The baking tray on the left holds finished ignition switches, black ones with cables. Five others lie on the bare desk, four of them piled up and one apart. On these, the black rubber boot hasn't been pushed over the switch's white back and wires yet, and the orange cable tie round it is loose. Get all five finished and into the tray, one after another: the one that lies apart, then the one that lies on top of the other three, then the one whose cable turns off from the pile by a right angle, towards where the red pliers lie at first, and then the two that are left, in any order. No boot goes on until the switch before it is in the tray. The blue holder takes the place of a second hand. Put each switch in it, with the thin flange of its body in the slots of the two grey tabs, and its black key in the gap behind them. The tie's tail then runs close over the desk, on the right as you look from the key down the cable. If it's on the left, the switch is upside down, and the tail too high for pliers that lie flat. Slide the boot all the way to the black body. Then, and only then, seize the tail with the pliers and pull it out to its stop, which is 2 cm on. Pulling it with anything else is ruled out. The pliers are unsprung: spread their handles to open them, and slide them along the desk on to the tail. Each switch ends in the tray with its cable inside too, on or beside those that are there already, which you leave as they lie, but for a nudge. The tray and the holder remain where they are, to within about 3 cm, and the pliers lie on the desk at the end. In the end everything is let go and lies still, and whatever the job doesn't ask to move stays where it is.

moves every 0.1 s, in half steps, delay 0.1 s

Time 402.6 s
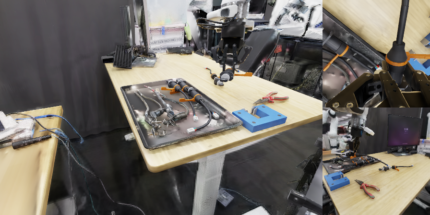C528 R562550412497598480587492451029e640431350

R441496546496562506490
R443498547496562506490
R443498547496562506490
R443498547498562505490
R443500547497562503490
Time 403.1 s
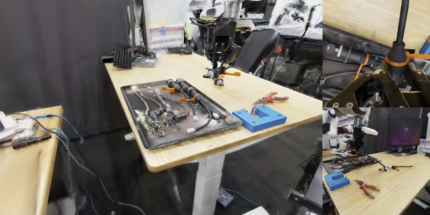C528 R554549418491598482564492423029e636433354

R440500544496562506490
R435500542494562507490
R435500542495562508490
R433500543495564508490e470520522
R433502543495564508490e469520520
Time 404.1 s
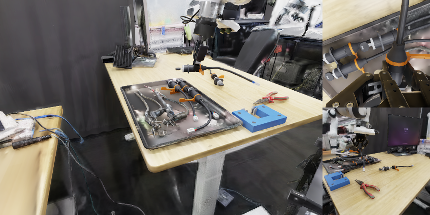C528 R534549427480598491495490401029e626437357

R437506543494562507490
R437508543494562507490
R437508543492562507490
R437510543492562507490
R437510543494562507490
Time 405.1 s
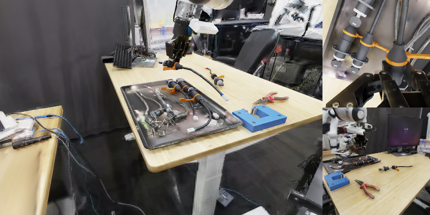C528 R513548436475597505430486430029e613442358

R461550538495548504490
R465572537497532503490
R477588535499520503490
R488592530498512501490
R494584528500508500490
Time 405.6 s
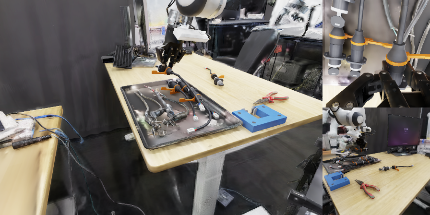C528 R507555438475597509416483448029e606447360

R497560525500506500490
R496550523
R498542522
R499542520
R499542520
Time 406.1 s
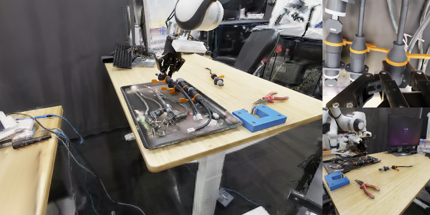C528 R506563439476597509416483448029e604452363

R499542520
R499542520
R499542520
R500540517
R500534517
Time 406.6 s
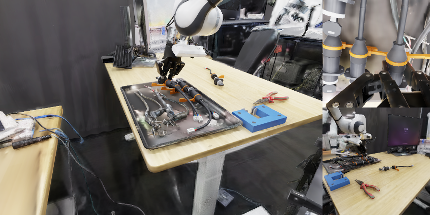C528 R506567439476597508416483449029e603453364

R500528517
R501522519
R501520519
R499518515
R500514511
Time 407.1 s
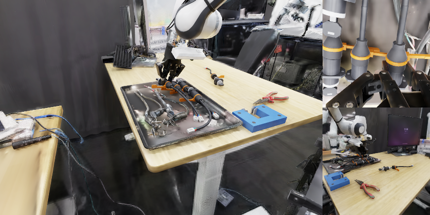C528 R506569440476597509415484450029e603455365

R498510505
R498504501
hold
R499496498
R499496498
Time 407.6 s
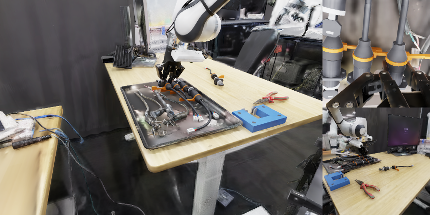C528 R506571441476597509415483450029e602457366

R501496497
hold
hold
hold
hold
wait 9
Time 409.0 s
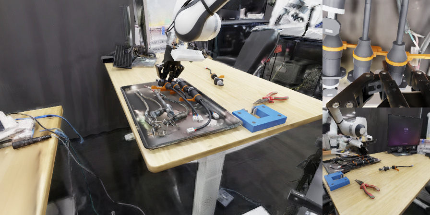C528 R506571442476597510415483450029e602457366

R503500497
R503500497
hold
R501508497
R501512497
R499518498
R498522501
R497526503
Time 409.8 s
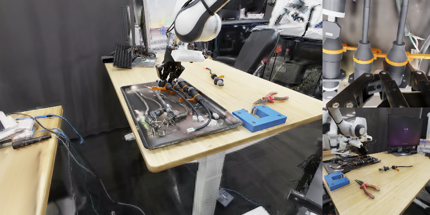C528 R506571441476597509415484450029e602457365

R496528506
R496532506
R495532508
R495528508
R497524510
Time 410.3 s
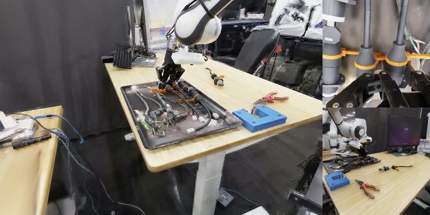C528 R506574440476597509415483450029e602457366

R497520510
R497518510
R497518510
R497518510
R497518510
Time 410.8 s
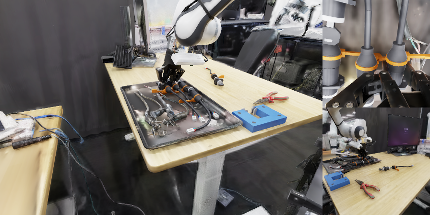C528 R506574440476597509415483450029e602457366

R500500500
hold
hold
hold
R502500499500500500514
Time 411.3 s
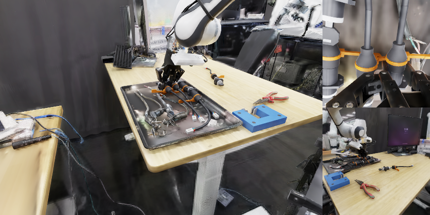C528 R506574440475596509415483450029e602458366

R502500499500500500511
R502500499500500500511
hold
hold
hold
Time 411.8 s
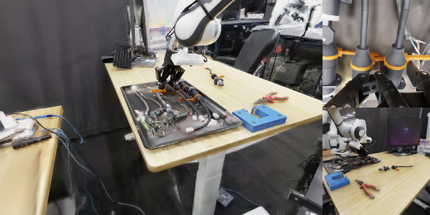C528 R506574440475596510415483450040e602457366

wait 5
R507478497
R513458495
R517432494
R520408490
R537392496496506495500
R555386503493512492500
